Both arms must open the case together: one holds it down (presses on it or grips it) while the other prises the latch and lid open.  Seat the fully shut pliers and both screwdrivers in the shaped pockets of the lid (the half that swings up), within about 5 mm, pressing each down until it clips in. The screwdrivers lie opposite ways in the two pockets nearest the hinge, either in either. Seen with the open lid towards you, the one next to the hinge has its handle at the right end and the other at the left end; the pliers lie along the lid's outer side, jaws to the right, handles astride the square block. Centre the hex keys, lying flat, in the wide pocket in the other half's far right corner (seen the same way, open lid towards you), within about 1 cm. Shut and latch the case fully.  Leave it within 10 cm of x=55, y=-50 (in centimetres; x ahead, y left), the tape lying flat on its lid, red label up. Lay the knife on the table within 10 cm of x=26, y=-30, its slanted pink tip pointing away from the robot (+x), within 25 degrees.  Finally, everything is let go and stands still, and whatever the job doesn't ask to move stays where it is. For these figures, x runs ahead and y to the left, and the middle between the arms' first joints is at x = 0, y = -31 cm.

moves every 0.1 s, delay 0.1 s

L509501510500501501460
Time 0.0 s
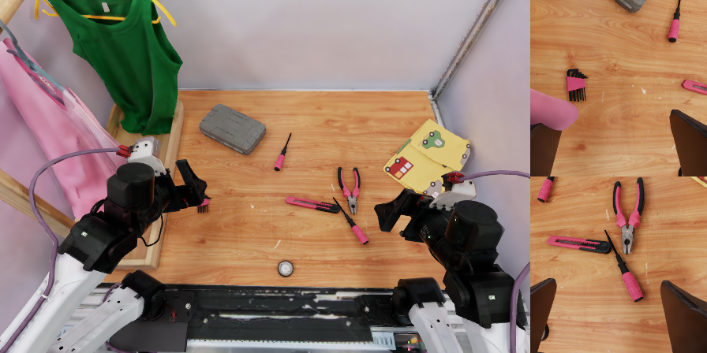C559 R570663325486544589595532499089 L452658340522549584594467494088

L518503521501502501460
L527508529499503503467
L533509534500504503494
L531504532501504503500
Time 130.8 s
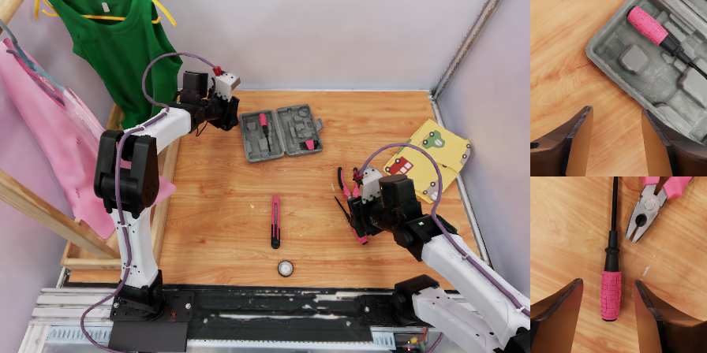C559 R559700334473576559590499543044 L472689417552560561577498437041

R503524498499504499500
R503517498499503499500
R503514496499503499500
R504515494497503499500
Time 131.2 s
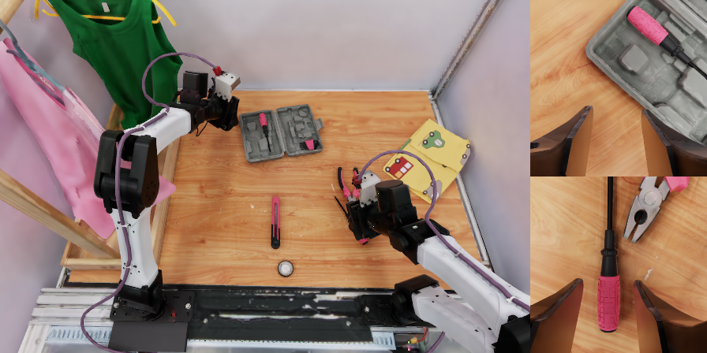C559 R559704334474576559591499541044 L472689417552560561577498437041

R505518492496503499500
R506519491495502498500
R506517491496502499500
R504514492497502499500
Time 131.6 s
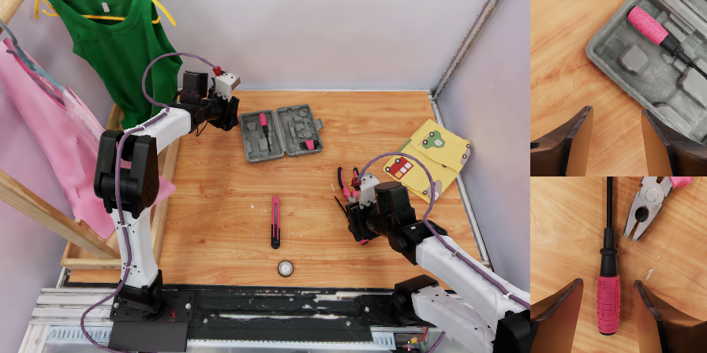C559 R560706334474577558591499541044 L472689417552560561577498437041

R504511493498502499500
R503509494
R503509494
R503509494
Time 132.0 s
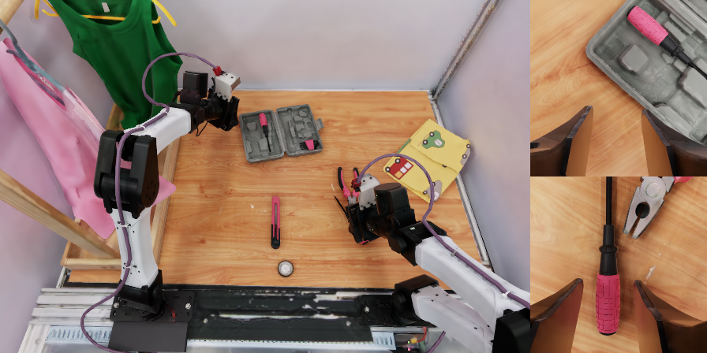C559 R560707333475578558591499541044 L472689417552560561577498437041

R504508495498502499500
R503504497
R502501500
hold
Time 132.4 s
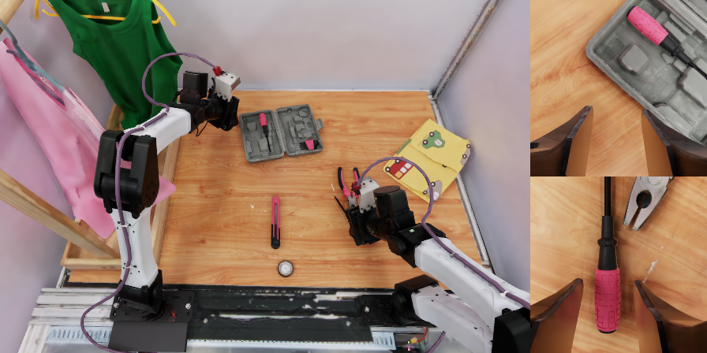C559 R561709332476579557591499540044 L472689417552560561577498437041

hold
R499502502501500501500
R498504504502500501500
R499509502501500500500
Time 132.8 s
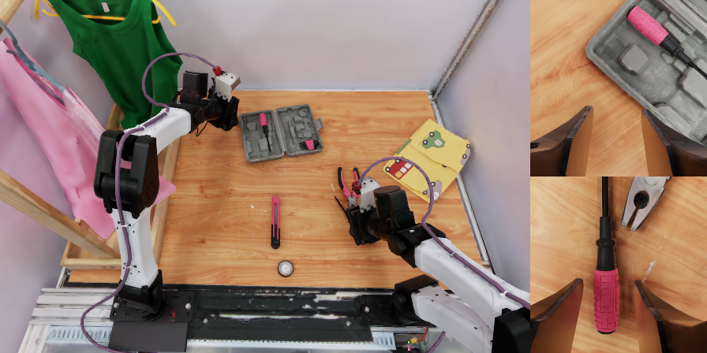C559 R561709332476578557592499540044 L472689417552560561577498437041

R500513498499499500500
R500510498499500500460
R500505500499500500460
R499503498499499500469
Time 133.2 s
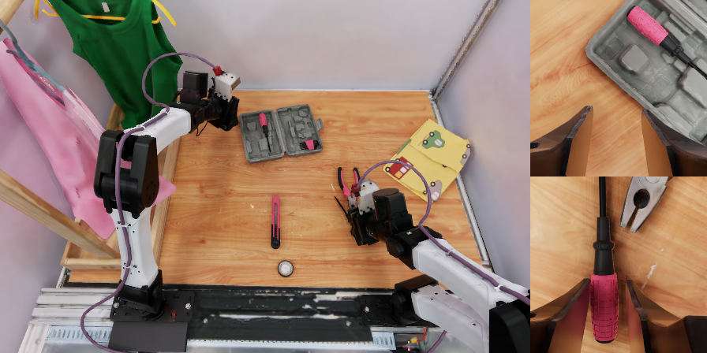C559 R561712332476578558592499539026 L472689417552560561577498437041

R500503498498499500480
R500504497498499500480
R500504497498499500480
R499503496
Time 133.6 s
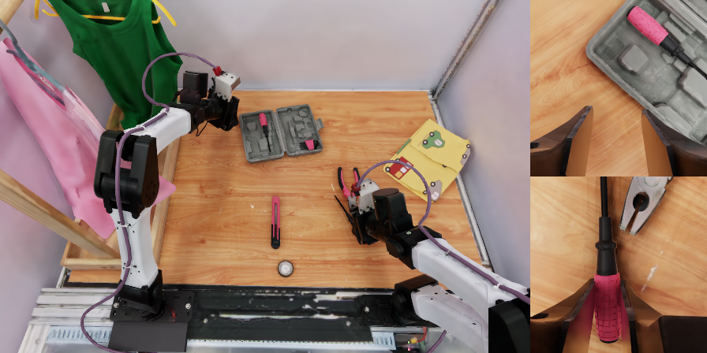C559 R561712333476578559592499539021 L472689417552560561577498437041

R500503496
R500503496
R500503496
R503494487493499498490
R506484478488499496490
R502462489493500498490
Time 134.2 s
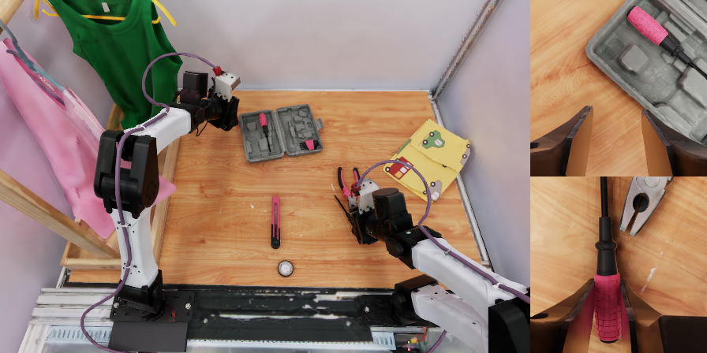C559 R561712332477579557592499539021 L472689417552560561577498437041

R496441507501500500490
R484435530506504502490
R476439543505508502490
R471456543502508501490
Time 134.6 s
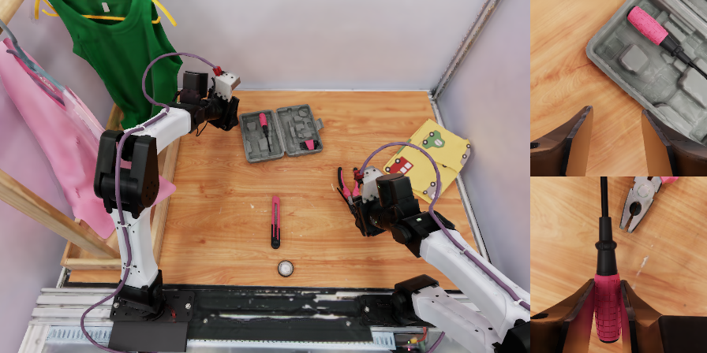C559 R559697335477579556592500538021 L472689417552560561577498437041

R472467541501508500490
R476474537502508500490
R482473530505507501490
R479475533505506501490
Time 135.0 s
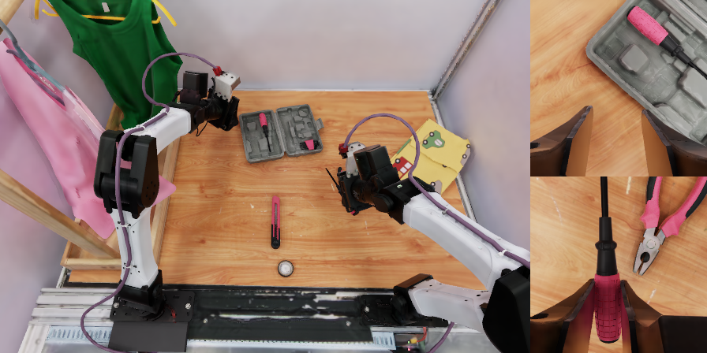C559 R551691346480581555594500534021 L472689417552560561577498437041

R477478535505506501490
R471479542505505500490
R477480534505504501490
R477481535506505501490
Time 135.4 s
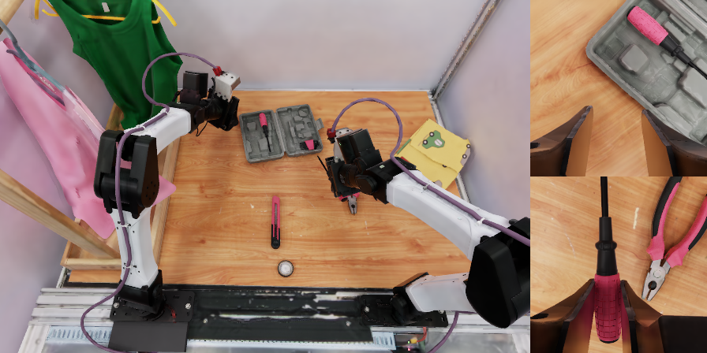C559 R544689355483582555595499531021 L472689417552560561577498437041

R476481537506505502490
R469482544506505501490
R474483536506504501490
R474485535505505501490
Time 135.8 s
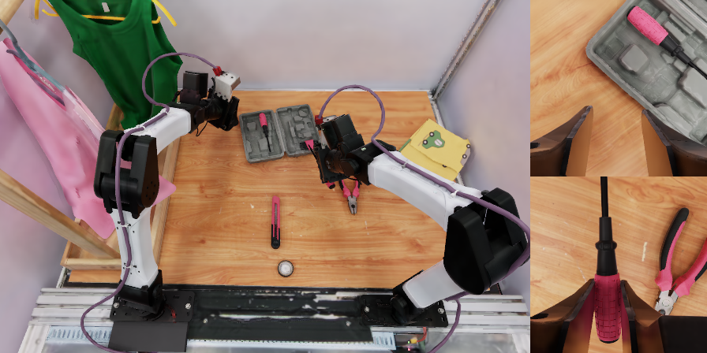C559 R537689364484582555596499529021 L472689417552560561577498437041

R475485535504505500490
R471484541504505500490
R469487541503505500490
R471488538502505499490
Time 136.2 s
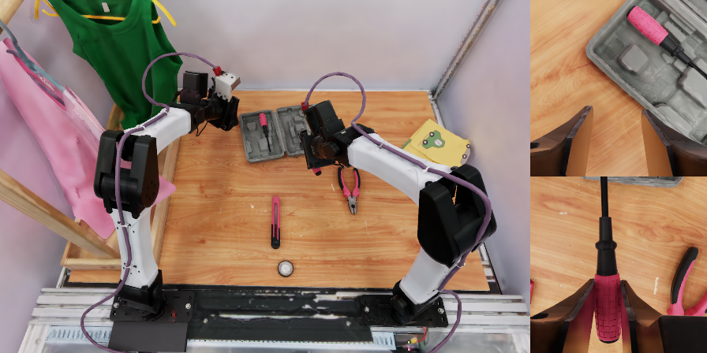C559 R530689375486582556597499526021 L472689417552560561577498437041

R472488536502505499490
R472487537502505499490
R472488535502506499490
R477488529502505499490
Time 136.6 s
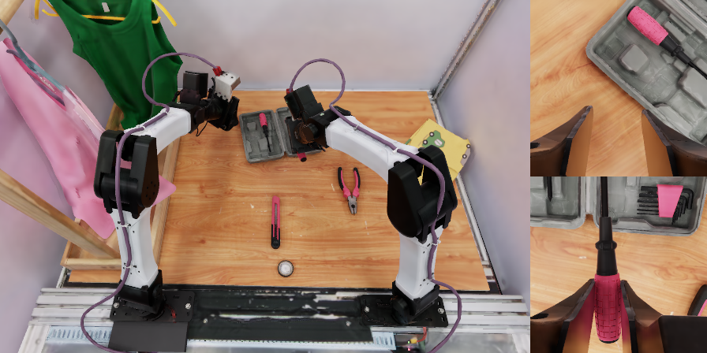C559 R521689387488582556597499523021 L472689417552560561577498437041

R477487528503505499490
R477486529504504499490
R479484527505504500490
R480491524505503500490
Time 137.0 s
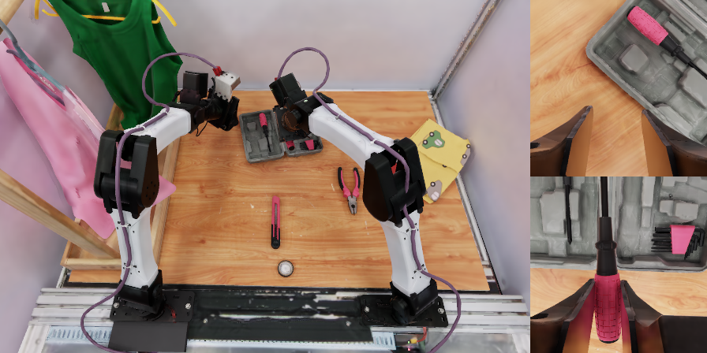C559 R513689398489582557598499520021 L472689417552560561577498437041

R484498518503503500490
R484500517503503500490
R487498513504502500490
R492498507504502500490
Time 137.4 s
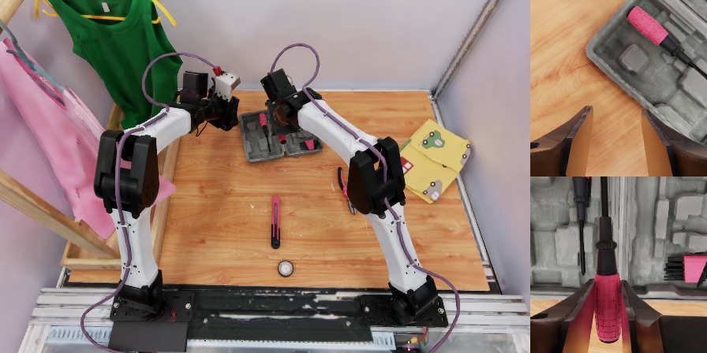C559 R508693404490581558598499519021 L472689417552560561577498437041

R494495503504502500490
R495495504505502500490
R495498504505502500490
R494500504504501500490
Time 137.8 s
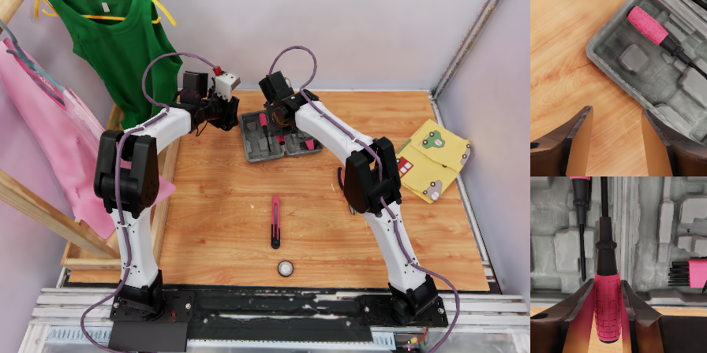C559 R508695404490582557598499518021 L472689417552560561577498437041

R494500504505501500490
R493498506505501501490
R493499505505501501490
R493495505505501501490
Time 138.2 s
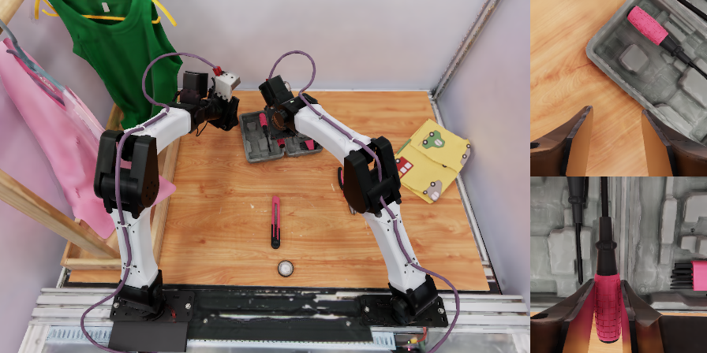C559 R508698404491582557598498518021 L472689417552560561577498437041

R493493505505501501490
R494491505505501501490
R494491504505501501490
R494491504504501501490
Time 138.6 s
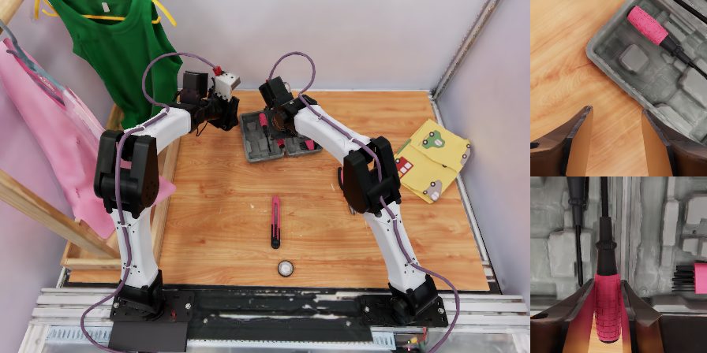C559 R508699404491581557598499518021 L472689417552560561577498437041

R495491503504501500490
R495490504504501500490
R496490504504501501490
R497491504503501501490
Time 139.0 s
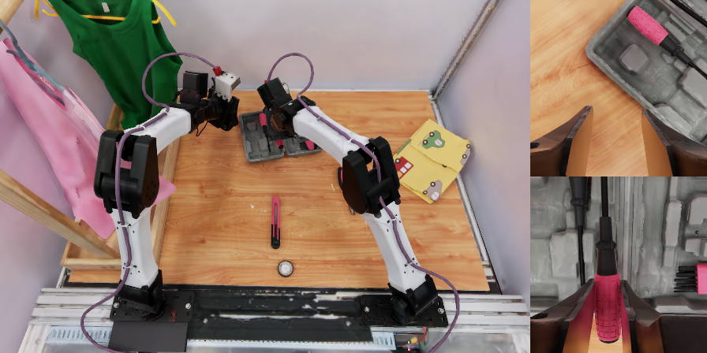C559 R507699404491581558598498518021 L472689417552560561577498437041

R499491504503501501490
R500492503
R500493503
R499493502
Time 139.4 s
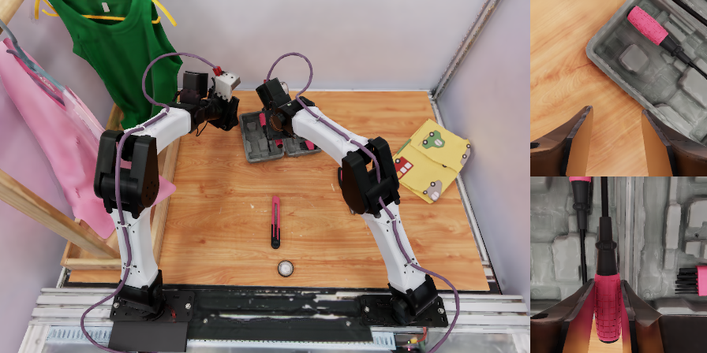C559 R507699405492580560598497517021 L472689417552560561577498437041

R499493501
R499494501
R500496500
R500497500
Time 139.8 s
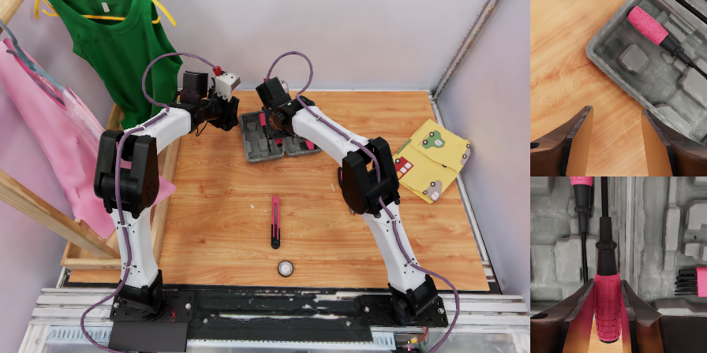C559 R506698405491579560599498517021 L472689417552560561577498437041

R500497500
R500497500
R500497500
R500497500
R500497500
R500497500
R500497500
R500497500
R499504504500502501490
R497510508500504501490
R496516510501503501490
R497527509
R500543503497502498490
R502550501495502497490
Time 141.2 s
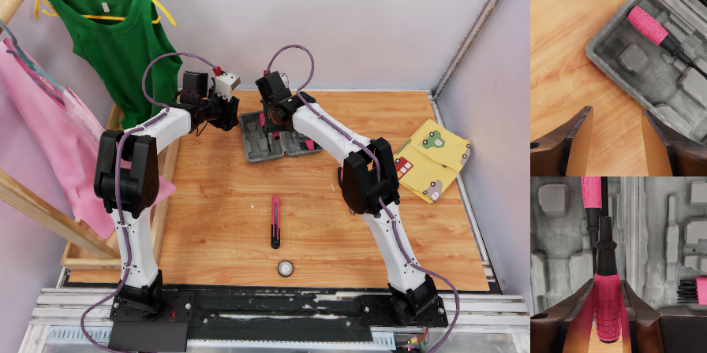C559 R504693409489575565599501515021 L472689417552560561577498437041

R504552497494501496490
R506553494493501495490
R507551493493501495490
R507546493493501495490
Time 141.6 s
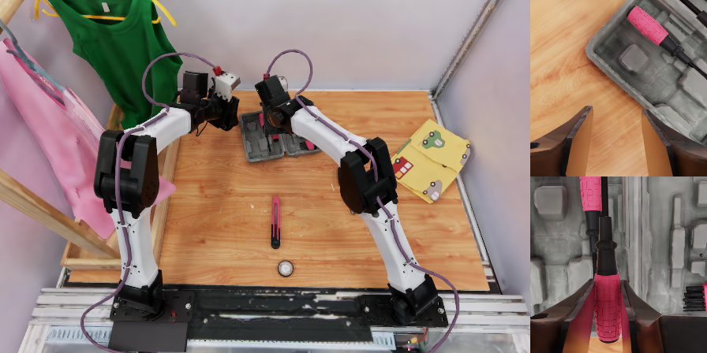C559 R504697409489575565599502515021 L472689417552560561577498437041

R506542494494501495514
R506539495494501496507
R506539495494501496506
R506539494494501495500
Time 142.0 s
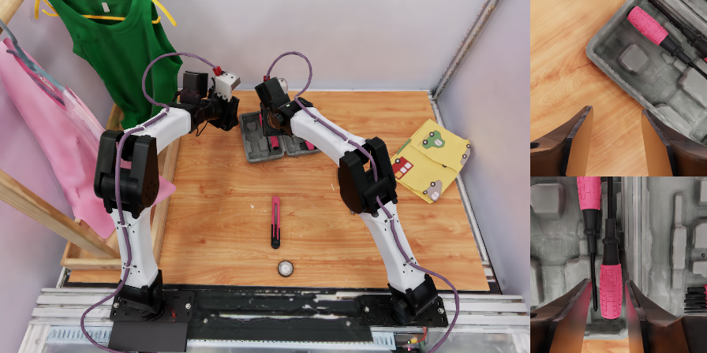C559 R504698410490575565599501514029 L472689417552560561577498437041

R506537493494500495500
R506528494495500496500
R503511497
R504503494496500498500
